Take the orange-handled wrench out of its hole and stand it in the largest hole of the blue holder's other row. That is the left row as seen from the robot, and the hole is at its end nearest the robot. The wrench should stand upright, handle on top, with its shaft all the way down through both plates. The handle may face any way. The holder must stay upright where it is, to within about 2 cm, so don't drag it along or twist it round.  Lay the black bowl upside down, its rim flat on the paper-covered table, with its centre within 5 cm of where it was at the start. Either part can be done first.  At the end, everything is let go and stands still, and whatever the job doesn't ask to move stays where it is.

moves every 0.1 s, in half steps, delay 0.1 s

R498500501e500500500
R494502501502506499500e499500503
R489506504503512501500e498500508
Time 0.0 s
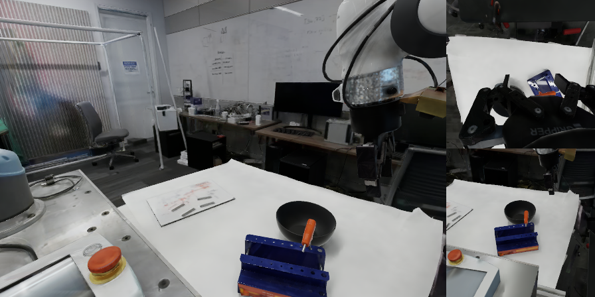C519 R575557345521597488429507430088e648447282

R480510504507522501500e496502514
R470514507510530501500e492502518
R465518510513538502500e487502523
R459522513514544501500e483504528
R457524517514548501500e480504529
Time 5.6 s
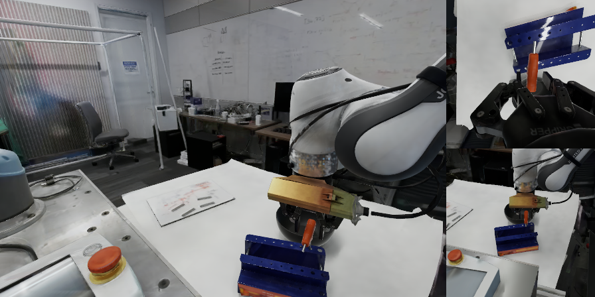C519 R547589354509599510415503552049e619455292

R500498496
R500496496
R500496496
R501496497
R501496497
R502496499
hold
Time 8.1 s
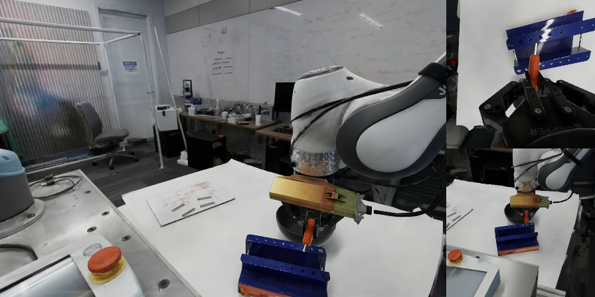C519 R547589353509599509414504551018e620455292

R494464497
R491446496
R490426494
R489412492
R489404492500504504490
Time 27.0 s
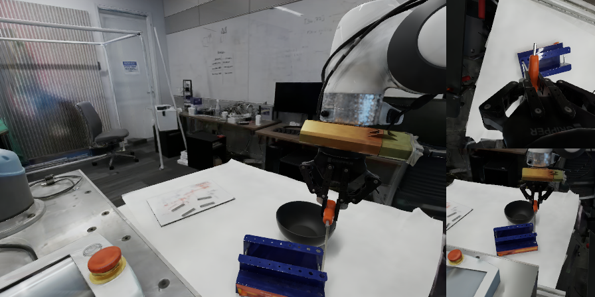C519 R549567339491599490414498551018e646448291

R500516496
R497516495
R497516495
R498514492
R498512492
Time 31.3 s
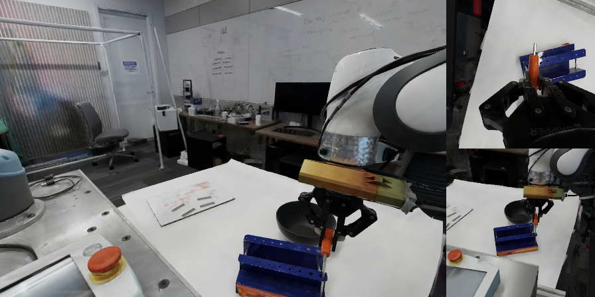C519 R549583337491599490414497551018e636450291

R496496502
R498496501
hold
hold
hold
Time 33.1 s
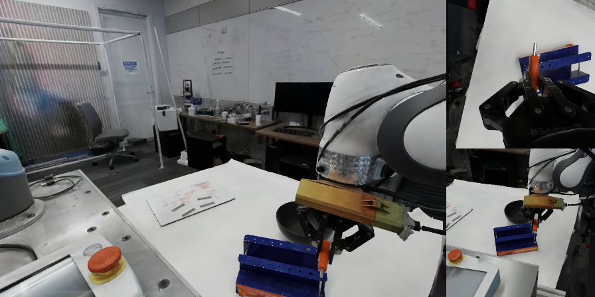C519 R547589336493600495413496549018e631451290

R505502497504504500531
R505504497504502500521
R505502497504502498512
R505500497
hold
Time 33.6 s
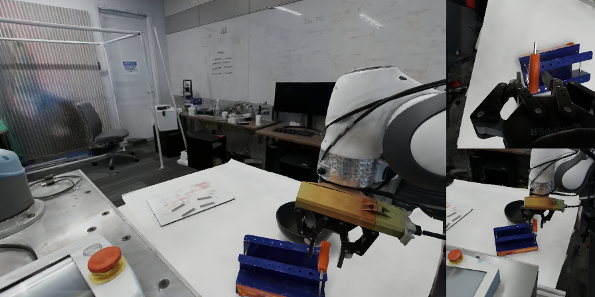C519 R548589336493600497414495550049e631451290

hold
hold
hold
hold
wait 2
R503486501
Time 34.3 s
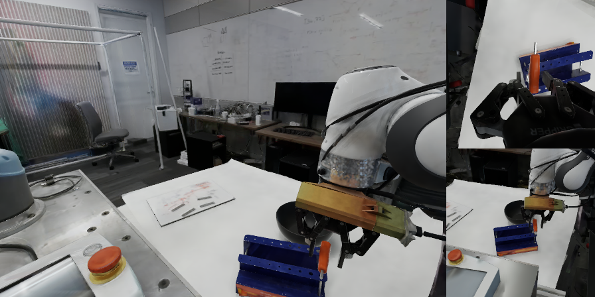C519 R548589335493600498414495551049e631451290

R503472501
R505446502
R510424501
R504424528497494495500
R497432557494488489500
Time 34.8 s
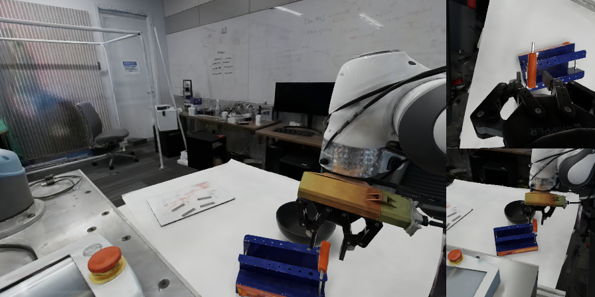C519 R548583335493600499413494550049e636450290

R493452566496486489500
R485476581496480484500
R478494589497476481500
R470506599497474479500
R469514576498480483500
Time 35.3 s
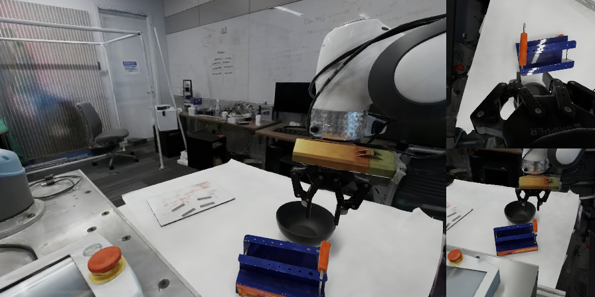C519 R548573347498600497410500543049e637450292

R465522578497480481491
R466526580495478482491
R464526593494476481493
R467524573494482485500
R465530574494480485500
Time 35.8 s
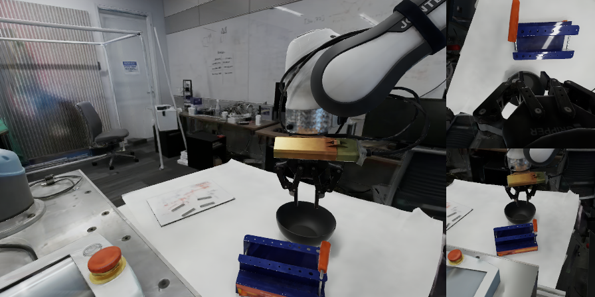C519 R546574361508600498406508533040e622454294

R462538576493478483500
R459542584493476483500
R462538564492482486500
R461548562492480486500
R460556563491478487500
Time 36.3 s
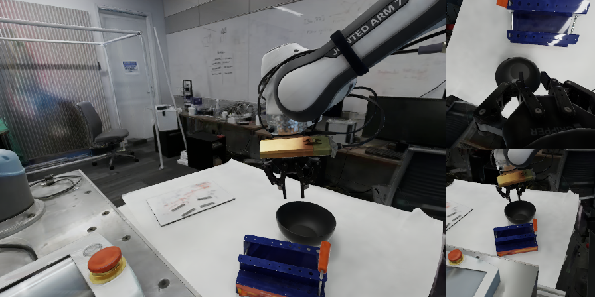C519 R543578375517599499404516524040e609463298

R457564572490476485500
R464554554491482489500
R464562547492484490500
R465564535491484491500
R465562531491484491500
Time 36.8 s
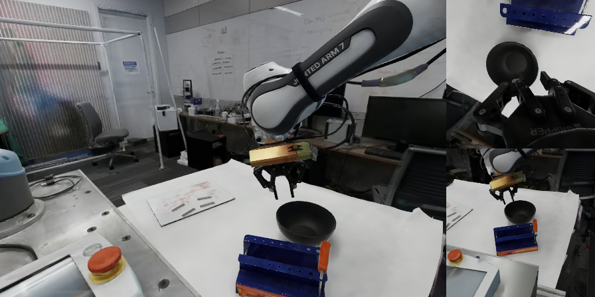C519 R541585387524597500404524516040e599473304

R468556525490486494500
R471554518491488496500
R475550512491488496500
R476544506490490499500
R476540502490490499500
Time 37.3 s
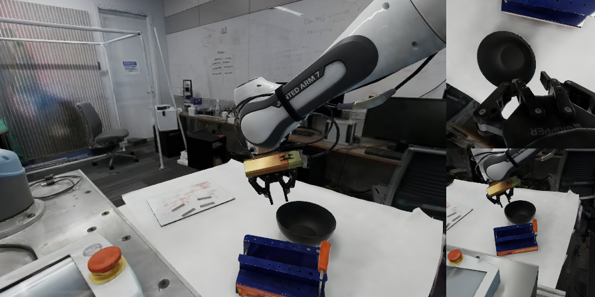C519 R539592392528596501405528511040e594480308

R477538499490492499500
R477534496490492499500
R479534495490492499500
R481536494490492499500
R481534494491492500500
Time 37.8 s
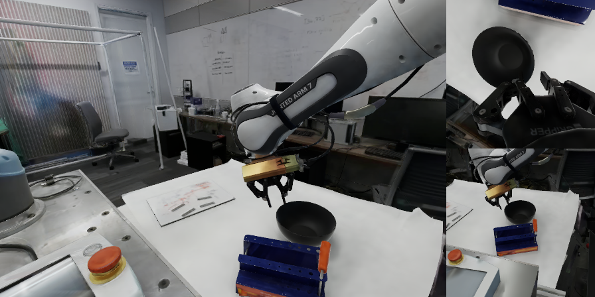C519 R539595394529596501405529510040e592484309

R482530492491494500500
R482524492489494501500
R481522490489494501500
R481520490489494501500
R483520489489494501500
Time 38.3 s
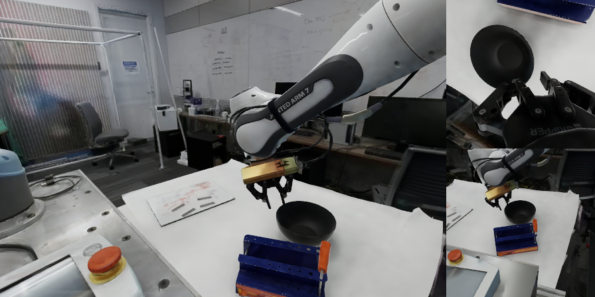C519 R538597394530595501405530509040e591485310

R486518492494496501500
R491514496
R495508498
hold
R500496500
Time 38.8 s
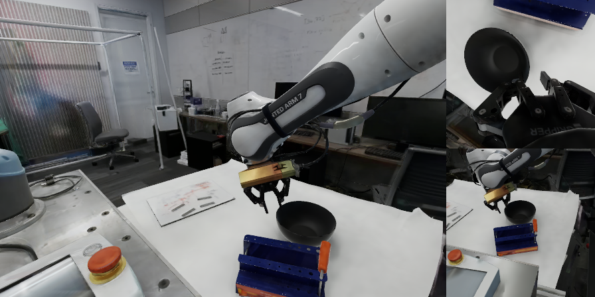C519 R536600393529596498405529506040e590488311

R503494501
R504494500
R504496498
R504496498
R503496496
R503496496
R503496496
R503496496
R503496496
R503498496
R504500495
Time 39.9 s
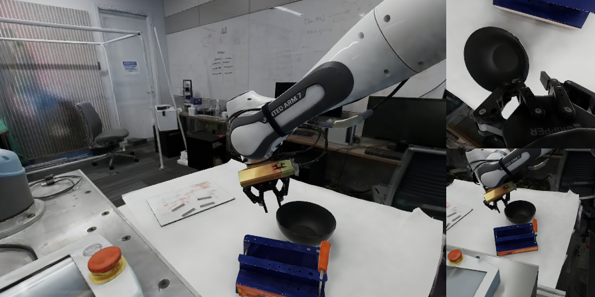C519 R536599393529596498404529506040e590488311

R504500495
R503500496
hold
hold
hold
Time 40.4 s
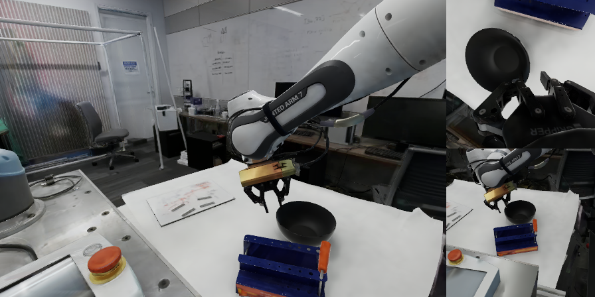C519 R536599393529596498405529506040e590487311

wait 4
R508522502
R515544503
R518560504
R516566505
R510564506
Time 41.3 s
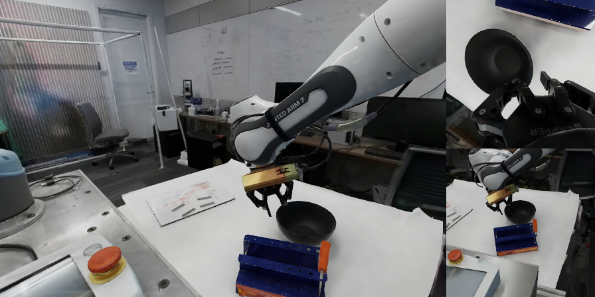C519 R539603392530595498405530506040e590488311

R505558504
R500550504
R497542506
R494538506
R494536506
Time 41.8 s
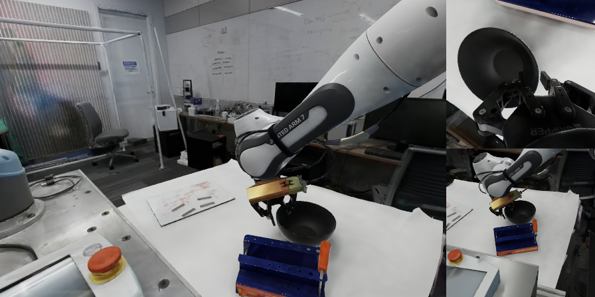C519 R542611392531595499405531506040e589489311

R492534507
R493534508
R493534508
R493528508
R490524508
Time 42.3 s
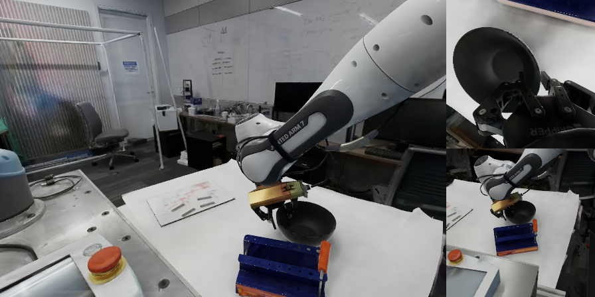C519 R543614392531595499405531506040e588490311

R490520508
R488518507
R488518507
R488518507
R490516508
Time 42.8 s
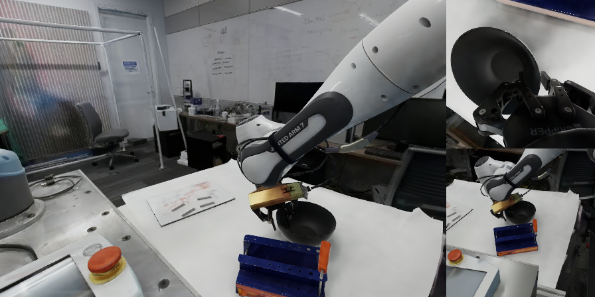C519 R543615391530595499405530507040e588491312

R493512508
R493506508
R494502506
R495498503
hold
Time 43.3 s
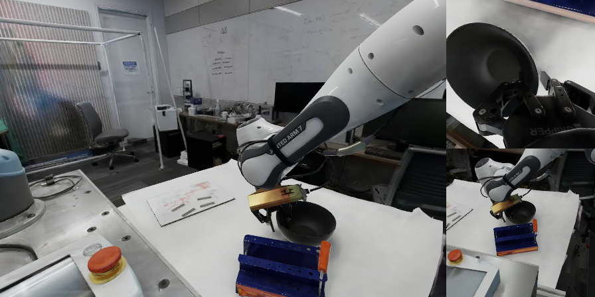C519 R542617393529596498404529506040e588492313

hold
R504498498
R504498498
R504498498
R504498498
R504498498
R504498498
R504498498
hold
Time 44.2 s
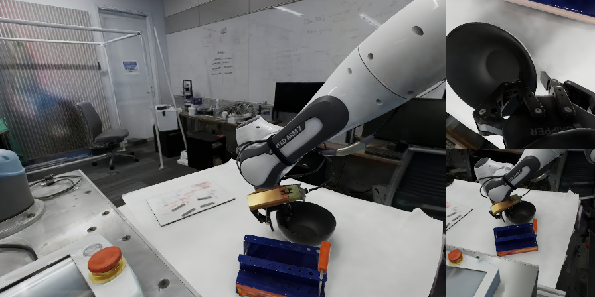C519 R541616393529596498404529506040e588493313

hold
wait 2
R502498499500500500460
R502498499500500500460
R500498500500500500463
R502498499500500500473
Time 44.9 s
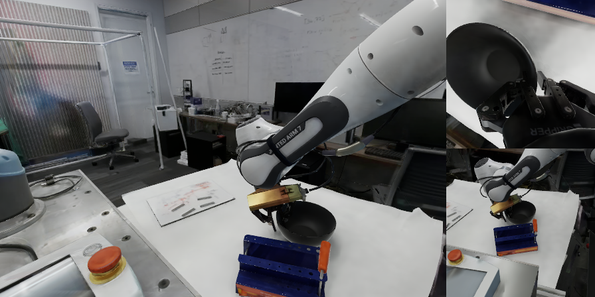C519 R542616392529596498404529506022e588493313

R500498500500500500483
R500500500500500500491
R500500500500500500491
R500500500500500500491
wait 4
R500480500
R500460500499500503491
R500432500501500518491
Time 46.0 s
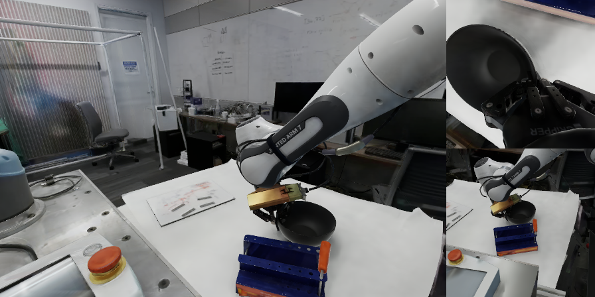C519 R542616393529596498405529506009e589491313

R499410498501498531491
R505406493502500545492
R510406485501500552492
R516418480500500555492
R517430472501500556492
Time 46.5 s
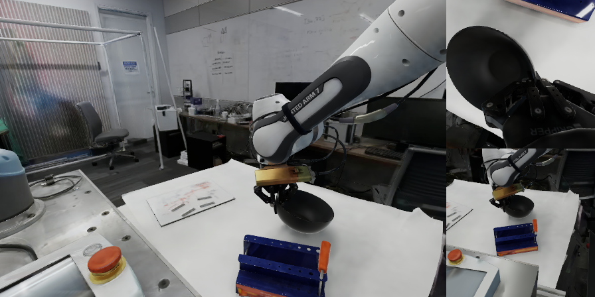C519 R540602396509600500401509506009e596480312

R515438469501500556492
R513442470503500555492
R512444473503500555492
R514444476505500554492
R516444480505500554492
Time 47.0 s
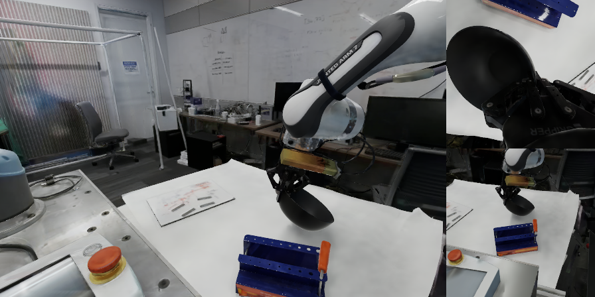C519 R540593395474597500404474506009e611467311

R518446483507500553492
R517448486508500552492
R518450488507500551492
R519454489507500551492
R517456489507500551492
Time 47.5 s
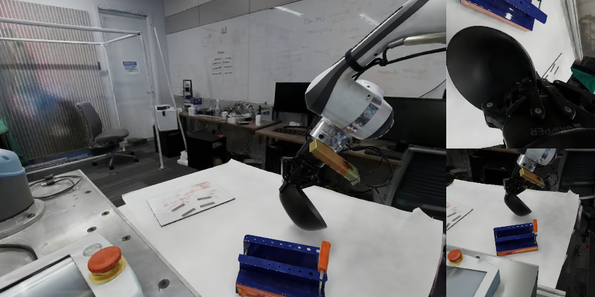C519 R541584394441581502419441506009e623461312

R517460489506500552492
R515462490506500552492
R514464488505500550492
R514468488505500550492
R514470488505500550492
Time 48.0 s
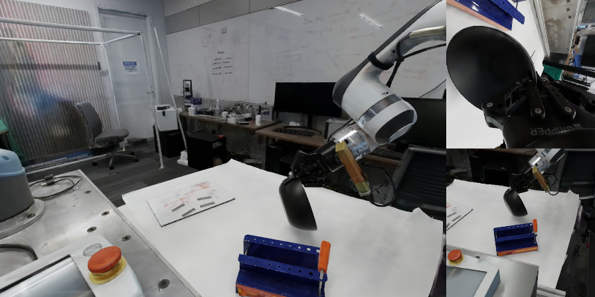C519 R543578394417556504444417504009e629459314

R514474488503500551492
R514484492503500551492
R513494495503502551492
R511506496501502552492
R510514497501502552492
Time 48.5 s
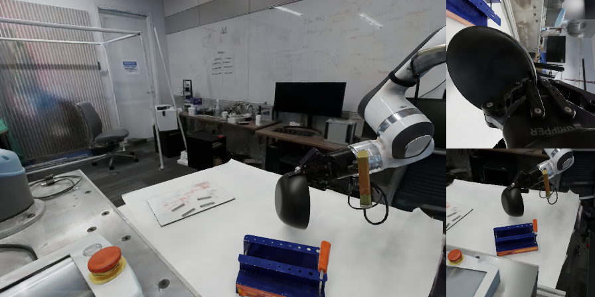C519 R544572392403525505475403501009e632462320

R508520498501502547492
R505524502500502546492
R502524504499500539492
R498522505499500535492
R494520506498498526492
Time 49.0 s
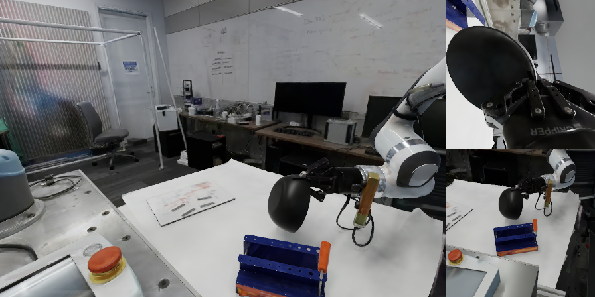C519 R547573391400495506505400499009e631471332

R494518506500498521492
R493512504498498513492
R493508504498500508492
R494506501
R495504498
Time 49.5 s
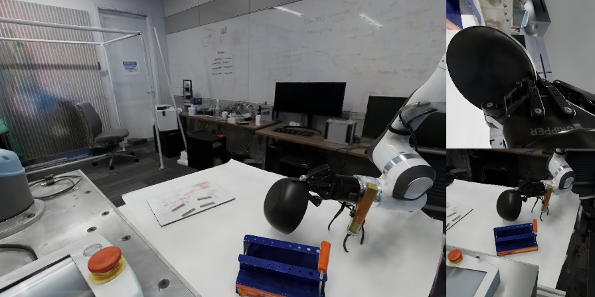C519 R546575392401485505515401498009e631478338

R495504498
R497504499
R498504501
hold
hold
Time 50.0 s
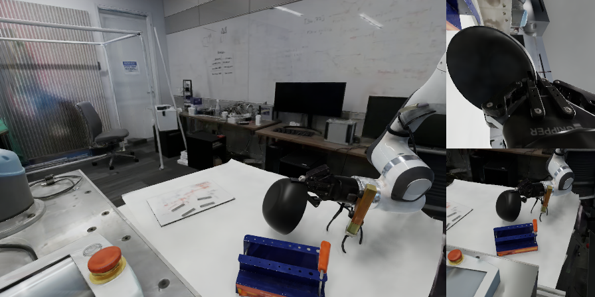C519 R546575392401484506516401498009e631478338

hold
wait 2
R500506500
R500514500
R500524500
R500530500
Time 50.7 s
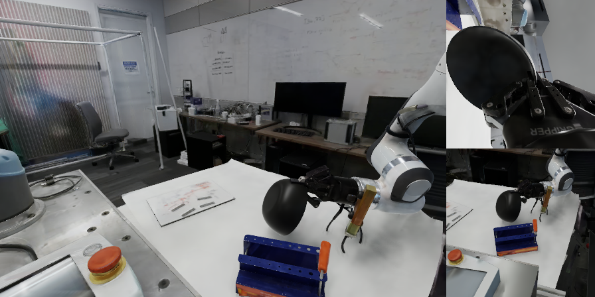C519 R546576392401484506516401499009e630479339

R500532500
R500530500
R501526502
R501522502
R501520502
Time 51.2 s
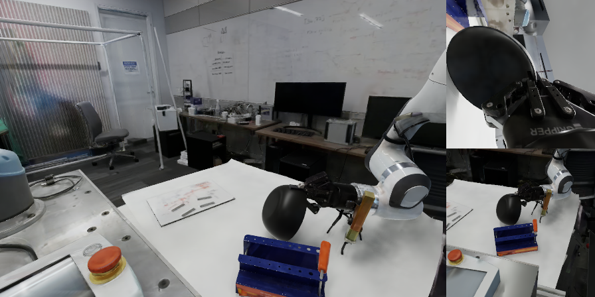C519 R546581392401484506516401501009e630483341

R502518499
R504520498504500498514
R504520498
R512524498503500494505
R519526497504500491500
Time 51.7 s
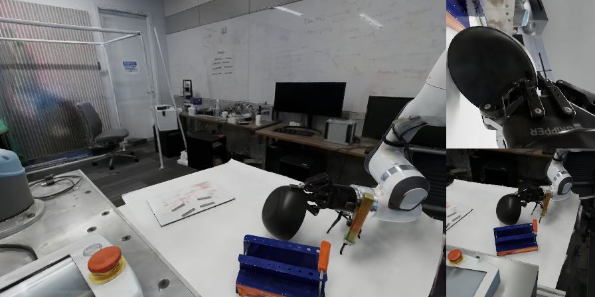C519 R546582392402483506518402501019e629484342

R528528496505500484494
R534532495505498479500
R538534490502498471506
R540534485501496465500
R540534482501496461510
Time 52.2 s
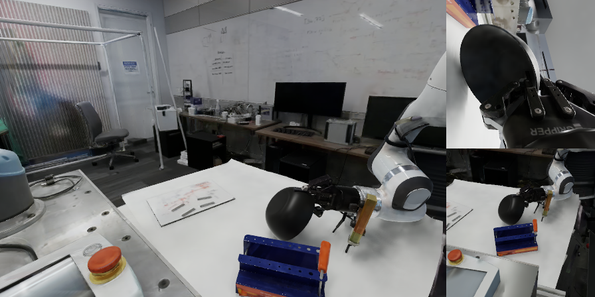C519 R550586394401488507512401501018e630484342

R541530480500496459507
R540534478499496457515
R537526475498496460510
R537532475497496458520
R534524474497496461512
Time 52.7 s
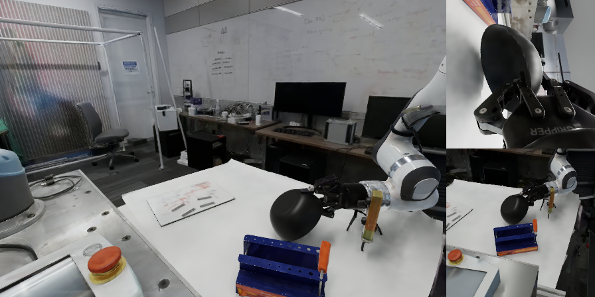C519 R555591395400506508494400500037e631478338

R530524476497496461524
R529522477496496459514
R527526478496496459529
R525528479497496458519
R527530478497496461526
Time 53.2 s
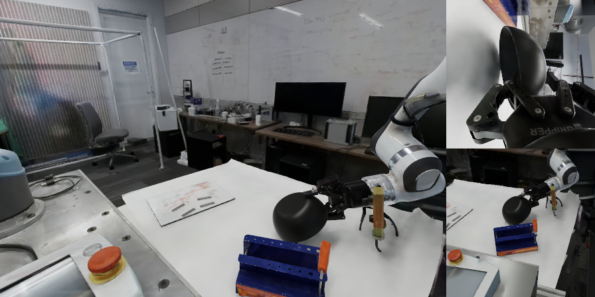C519 R559597394404526507474403502066e629473334

R528532480498496462520
R535536481497496465510
R542538481498496467500
R545534482499496473500
R546530484499496478500
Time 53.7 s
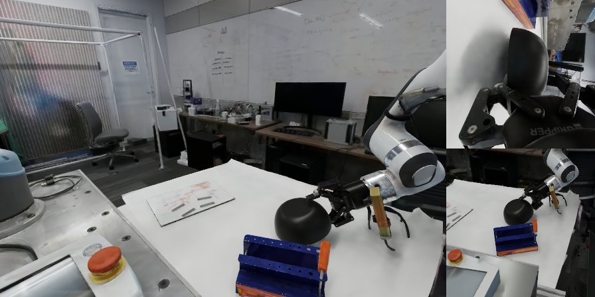C519 R562604393410543506457410503089e627472331

R546526484499496485500
R546524484499498487500
R545522487499496489500
R544518485500496491500
R545508487501496493500
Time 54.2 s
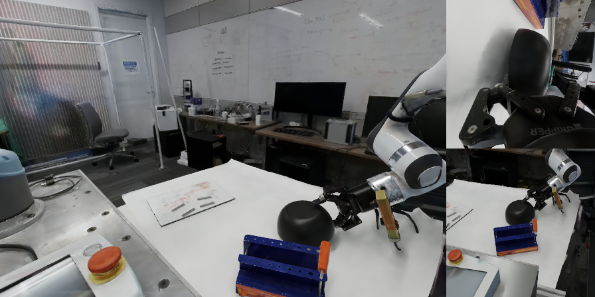C519 R568607393412547506453412505089e628472331

R547500486502496495500
R554488486502494495500
R562478484503494496500
R566454482503494496500
R567432481
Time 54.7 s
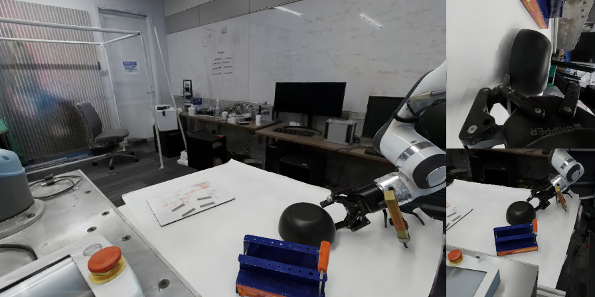C519 R575608393413549506451413505089e629471331

R562406480
R554390477
R538410477
R525438475
R517470472
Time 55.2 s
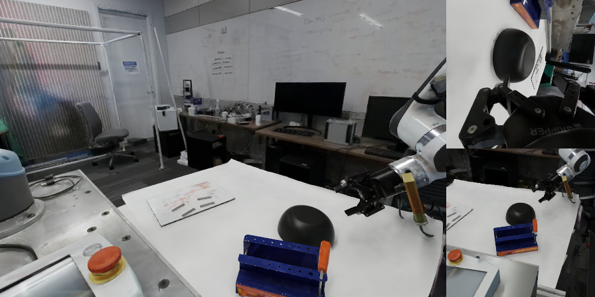C519 R583595394413548506452412503089e636464324

R513490474
R515500478497498495500
R513498486
R508496493
R504494498
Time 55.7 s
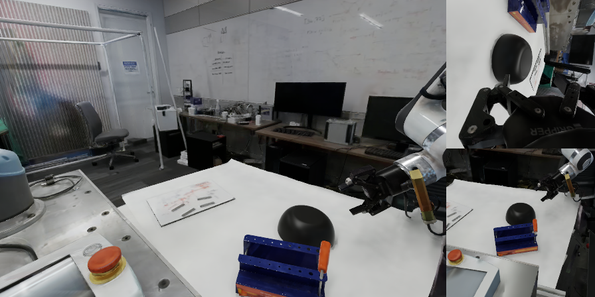C519 R584593390413549504451413504089e637461321

R500496500
hold
hold
hold
hold
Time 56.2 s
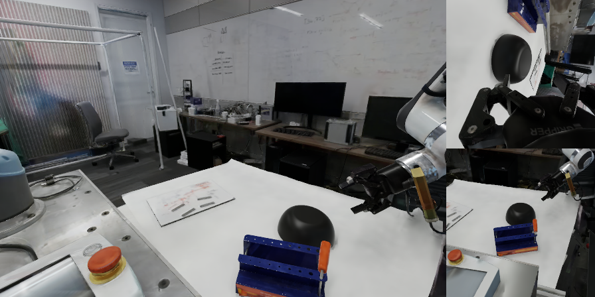C519 R585592390413550505450413503089e638460320

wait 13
R497498504
R497498504
R497498504
hold
hold
